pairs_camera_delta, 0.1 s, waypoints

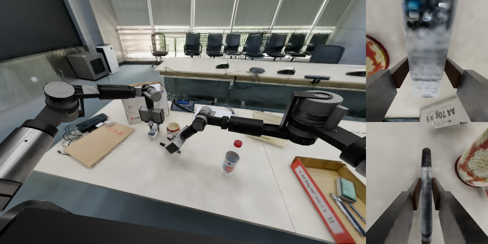R -80 144 733, -49 45 74, 49 -56 67, 16. L -190 50 848, 0 77 64, -98 -14 17, 48. Base. Head 7 40. Camera 627, 0 -77 -64

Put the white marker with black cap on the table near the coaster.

R: position x=+0 y=+6 z=+5 rotation rx=+0.0 ry=+0.0 rz=-0.5 grip=-16 | L: position x=+0 y=+6 z=+6 rotation rx=+0.1 ry=-0.3 rz=-0.4 grip=-44 | base forward=+0 left=+0 turn_left=+0.0 | head pan=-0.1 tilt=-0.2
